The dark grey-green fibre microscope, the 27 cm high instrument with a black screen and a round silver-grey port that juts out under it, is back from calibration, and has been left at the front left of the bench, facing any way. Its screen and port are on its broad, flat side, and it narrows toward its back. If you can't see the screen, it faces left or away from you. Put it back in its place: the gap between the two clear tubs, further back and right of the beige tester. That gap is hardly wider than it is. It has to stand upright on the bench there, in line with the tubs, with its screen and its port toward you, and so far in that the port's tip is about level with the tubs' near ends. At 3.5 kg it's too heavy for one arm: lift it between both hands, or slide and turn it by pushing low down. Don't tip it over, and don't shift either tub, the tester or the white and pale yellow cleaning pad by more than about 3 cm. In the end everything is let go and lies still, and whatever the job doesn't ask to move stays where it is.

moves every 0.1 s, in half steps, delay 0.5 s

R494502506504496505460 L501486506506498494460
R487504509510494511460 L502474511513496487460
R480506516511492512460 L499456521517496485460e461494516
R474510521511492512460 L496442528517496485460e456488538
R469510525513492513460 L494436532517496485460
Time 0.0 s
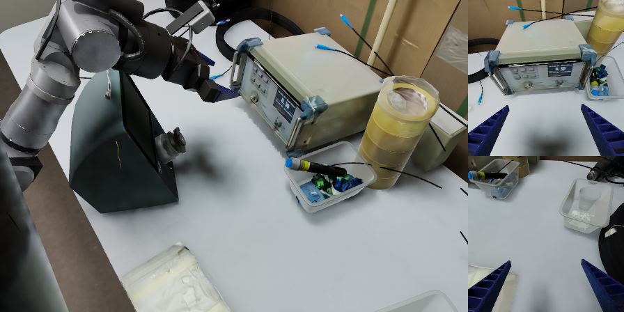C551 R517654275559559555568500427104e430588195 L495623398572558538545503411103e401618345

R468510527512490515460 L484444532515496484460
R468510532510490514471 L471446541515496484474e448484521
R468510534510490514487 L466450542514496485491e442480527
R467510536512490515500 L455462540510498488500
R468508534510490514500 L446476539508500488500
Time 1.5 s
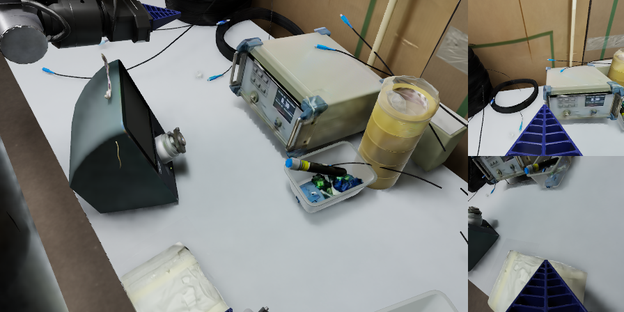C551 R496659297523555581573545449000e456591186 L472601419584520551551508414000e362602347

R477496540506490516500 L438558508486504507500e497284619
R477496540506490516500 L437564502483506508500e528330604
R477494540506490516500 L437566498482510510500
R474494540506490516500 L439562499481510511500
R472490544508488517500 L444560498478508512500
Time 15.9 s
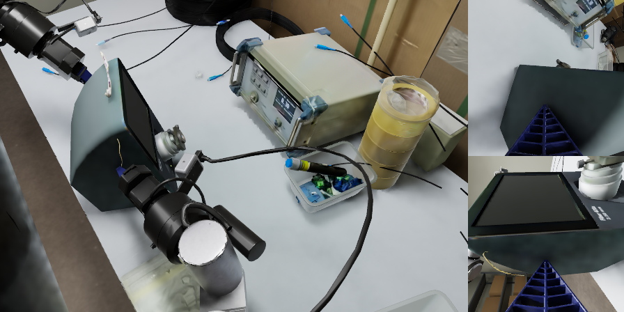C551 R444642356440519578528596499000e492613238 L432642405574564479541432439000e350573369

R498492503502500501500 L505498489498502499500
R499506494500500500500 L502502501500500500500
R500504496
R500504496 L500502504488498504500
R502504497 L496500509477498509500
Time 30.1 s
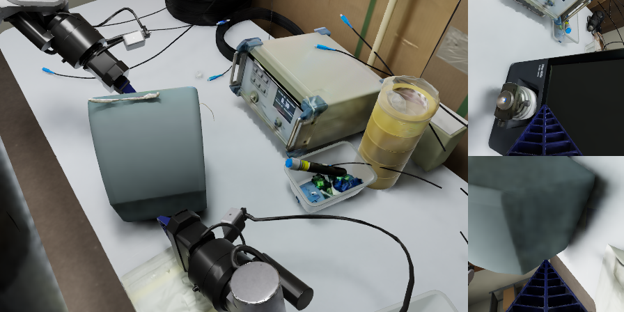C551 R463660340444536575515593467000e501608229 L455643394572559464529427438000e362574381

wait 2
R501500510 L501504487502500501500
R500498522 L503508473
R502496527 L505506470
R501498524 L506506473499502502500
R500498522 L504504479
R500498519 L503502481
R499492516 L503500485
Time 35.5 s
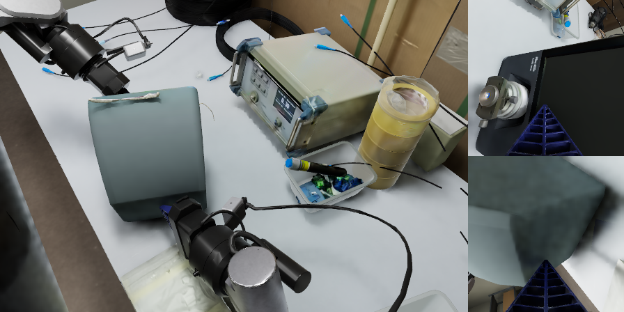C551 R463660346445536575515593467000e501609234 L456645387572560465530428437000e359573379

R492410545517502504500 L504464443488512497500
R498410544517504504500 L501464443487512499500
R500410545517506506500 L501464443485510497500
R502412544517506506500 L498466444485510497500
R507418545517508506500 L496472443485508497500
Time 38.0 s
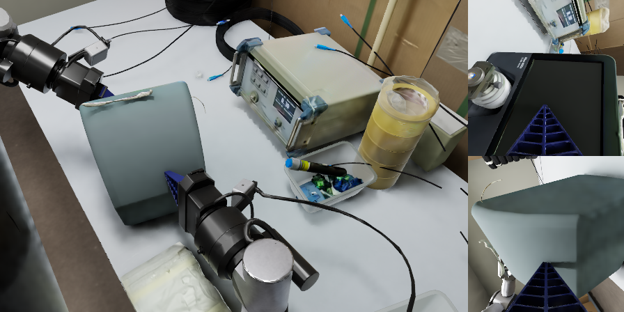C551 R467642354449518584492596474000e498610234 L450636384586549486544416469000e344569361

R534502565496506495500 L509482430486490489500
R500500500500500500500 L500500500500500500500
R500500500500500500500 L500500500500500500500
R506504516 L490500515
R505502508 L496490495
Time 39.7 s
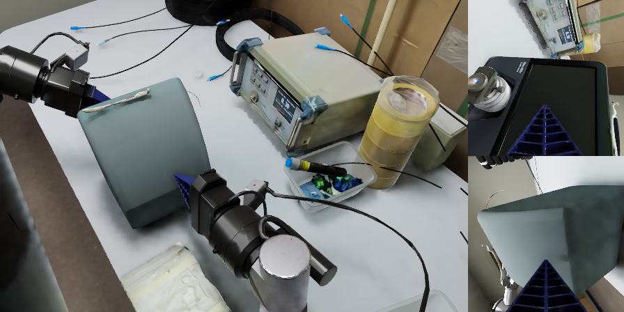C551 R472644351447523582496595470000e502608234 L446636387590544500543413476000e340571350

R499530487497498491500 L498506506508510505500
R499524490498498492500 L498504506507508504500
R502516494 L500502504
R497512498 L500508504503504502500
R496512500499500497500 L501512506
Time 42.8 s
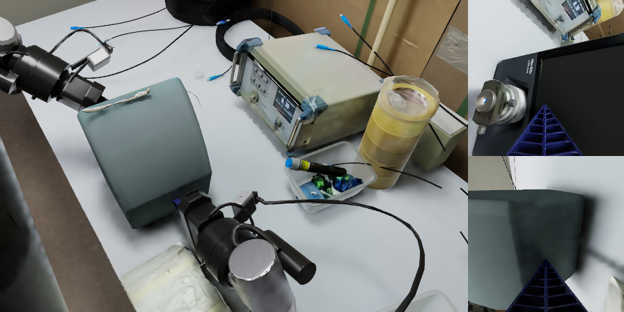C551 R469661350451539578519592465000e501609235 L448645386583554489542425450000e345573360

R480464523508498505500 L509490475495506497500
R480464523508498505500 L509490475495506497500
R480464523508500505500 L509490475495506497500
R480464523508500505500 L509490475495506497500
R479464525508500505500 L509490475495506497500
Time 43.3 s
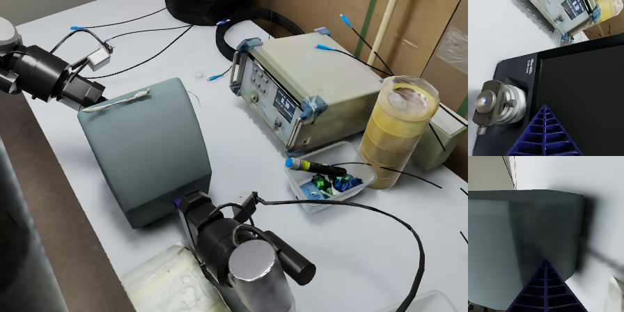C551 R469661350451539578519592466000e500609235 L448645386584554489542425449000e345573361

R480464523509498504500 L509490475495506497500
R480464523509498504500 L509490475495506497500
R480464523508500505500 L509490475495506497500
R474452533510498507500 L514488464493508496500
R468442539512498508500 L518484454492510495500
R466432542513498509500 L519480448492512495500
R461422546518498509500 L522476440490514493500
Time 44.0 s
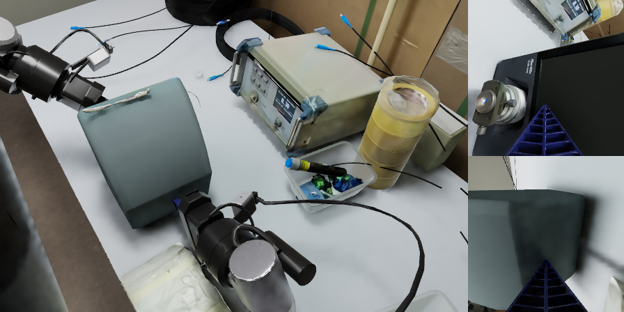C551 R469661350451539578519592466000e500609235 L448645386584554489542425449000e345573361

R462420544518496509500 L519474441490514493500
R463418543518496509500 L519472441487512494500
R463412543518498509500 L519466441487512494500
R463406543518496509500 L518464443490514493500
R464400541518496509500 L518462443490514493500
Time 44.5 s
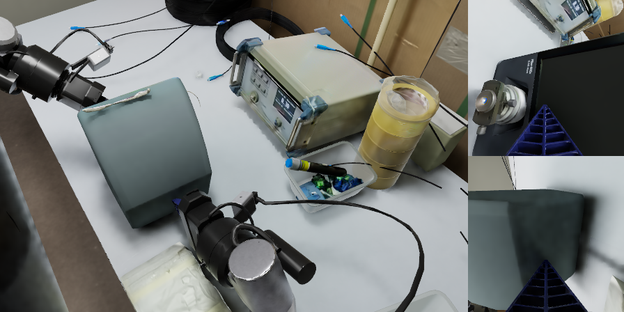C551 R469661350451539578518592465000e500609235 L448645386583554489542425449000e345573361

R468400539518496509500 L516464442489514495500
R468404539519498507500 L515468440489512495500
R471408541518500509500 L515470440487512494500
R475414543518502512500 L515476440485512493500
R476418544519502515500 L514478438484510492500
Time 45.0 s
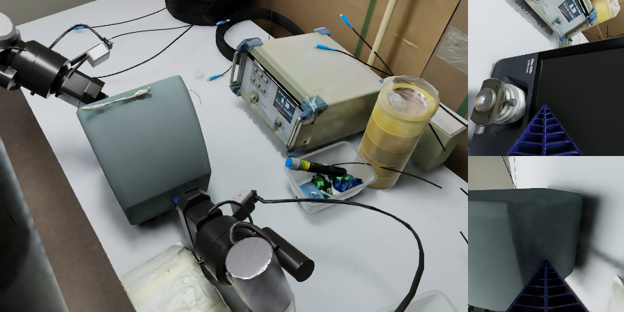C551 R468660350451540578518592465000e501609235 L449642386584554489542425449000e345571361

R482420546519506519500 L511480435481508493500
R483422549518508521500 L509480434480508494500
R482424550516506522500 L512478434479508491500
R484424551516506522500 L515478433479506489500
R481424552518504521500 L513478432479504489500
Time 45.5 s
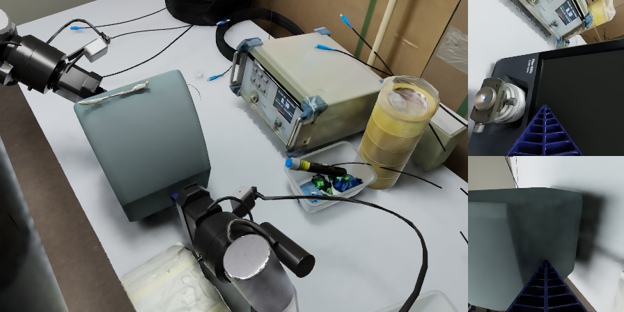C551 R468656350451539578517592465000e502608234 L449639386584553490542424450000e344569361

R472424551518502521500 L512480434480502490500
R467424550515500521500 L516478434483500489500
R461426549513496520500 L523474439484498487500
R456424550514494519500 L524472441484498487500
R453424551514492519500 L524472441485496486500
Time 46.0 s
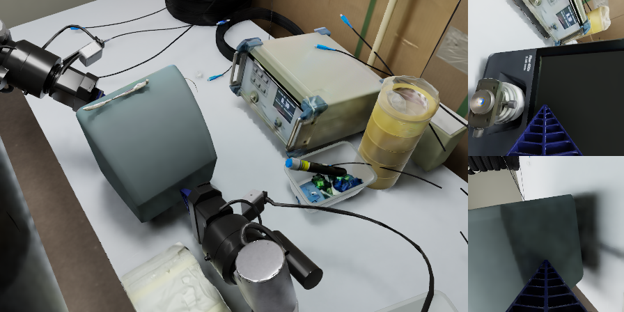C551 R473656353455535582507593465000e500609234 L448638385586550491542419459000e343571357

R447426549512488518500 L526472445485494486500
R442426549514484516500 L527470446488494485500
R436428547512482515500 L529468452488492485500
R433430545509482515500 L529468452491492485500
R430430543510480514500 L529470455491490485500
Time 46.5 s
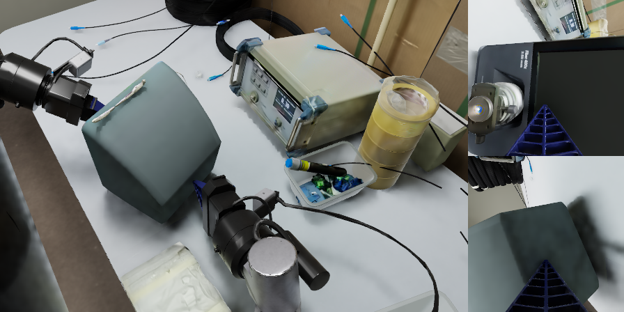C551 R479656358460532586498594465000e498610238 L446639382588547497544415470000e340572350

R425436539509476513500 L530470457494488484500
R423438538509474513500 L532468461495488485500
R423438538507476512500 L535468461495488485500
R420442532507476512500 L536468463496490483500
R417446530508474510500 L535468468498492484500
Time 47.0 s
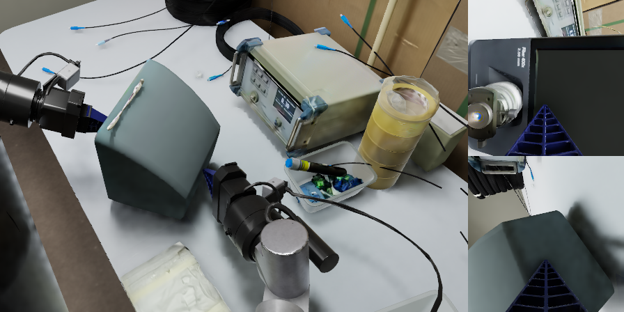C551 R484655365461532586495593463000e500609246 L445639378590543510544412483000e339573337

R414450523507474512500 L536468473500494486500
R415446524507474512500e505484541 L535466475500496486500
R415444521509476513500e505484537 L535466475497498486500
R415448517507476512500 L536466478499500487500
R416456512509478513500 L538470477499504487500
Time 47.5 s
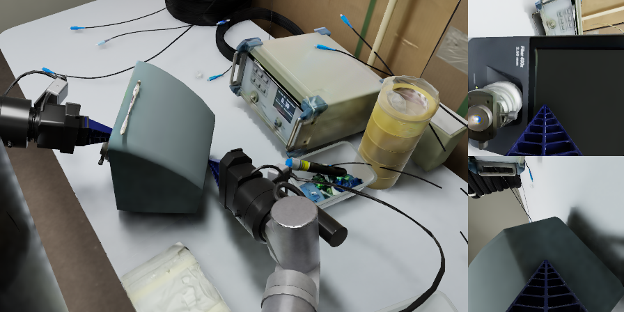C551 R486655371457535583497591460000e503606254 L445640375588539526542410492000e340575324

R415460510509480513500 L537474479500508488500
R414460509510482514500 L534480484500508488500
R415458510510482514500 L532482483500508488500
R417452511510482514500 L531476482500508488500
R416450508510480514500 L529476481500508488500
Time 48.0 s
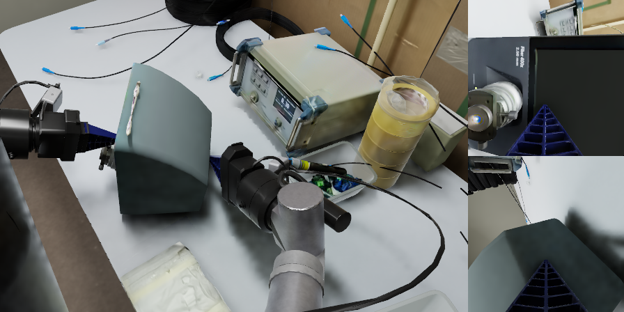C551 R486656373454538581500591457000e505603260 L445641374586538533542409497000e341577316

R416452508510480514500 L529478481499508490500
R417454506510480514500 L529478481499508490500
R421456504509480513500e497496515 L526480481499508490500
R422460502509480513500e500494514 L525482480498508492500
R425464502508482510500 L526482479498510492500
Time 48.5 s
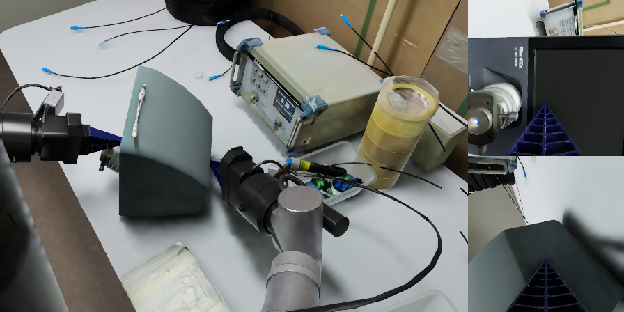C551 R486658373455538581500590457000e504603261 L445642374586537534541409496000e343579315

R426462504508482510500 L527480480498510492500
R428458501508482510500 L526478479498508492500
R428458501507482512500 L524478477498508492500
R428458501507482512500 L526478479499508490500
R500500500500500500500 L500500500500500500500
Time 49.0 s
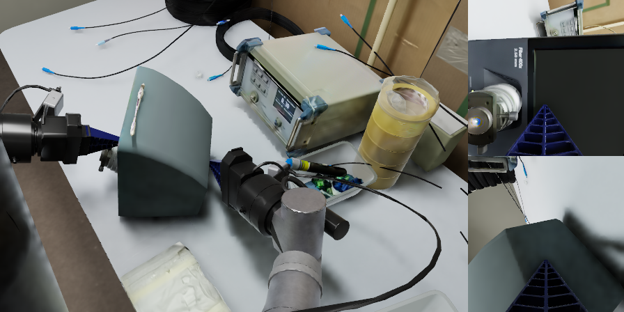C551 R486659373454537581499591458000e505602262 L445643374586537534541409496000e343580314

hold
R494496501 L504498498
R492494502
R492494502
R492494502
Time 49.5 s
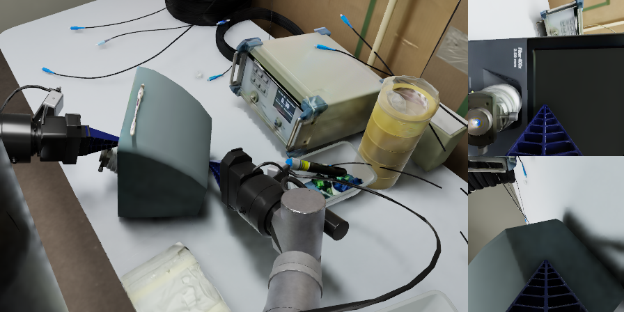C551 R486659373454537580499591458000e505602262 L445643374587537534540409496000e343580314

R492494502
R492494502
R492494502
R492494502
R492494502
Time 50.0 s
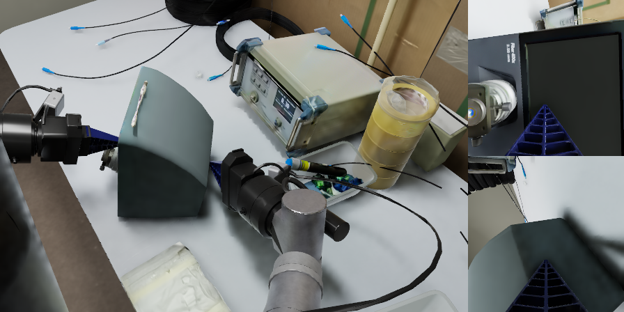C551 R486659373454537581499591458000e505602262 L445643374587537534540409496000e343579316

R492494502
R498496496508496495500 L489498514502506501500
R505498492515496488500 L478496526503514502500
R508502477520498484500 L476498551504518505500
R512506463524498482500 L481500566505520508500
R512510467516500486500 L489500555504514505500
R517510463517500485500 L491500554504516505500
R517508451523498479500 L490500563503520507500
R517512459514502485500 L491498554503514507500
R513508454517502485500 L495498549501516506500
R512504441524500477500 L496498554500524507500
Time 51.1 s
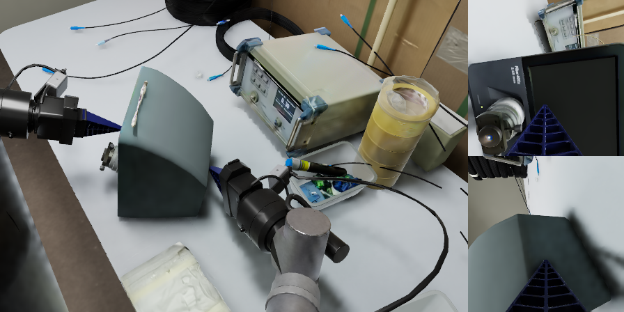C551 R486659369454530584511595472000e503605257 L442642382589539523542410489000e340579327

R517510425524500477500 L499496564502526508500
R513504428527500477500 L501496553502526508500
R512502427527500477500 L507496540500526507500
R508500424525500476500 L512496534499526509500
R501490429524500477500 L519496526497524508500
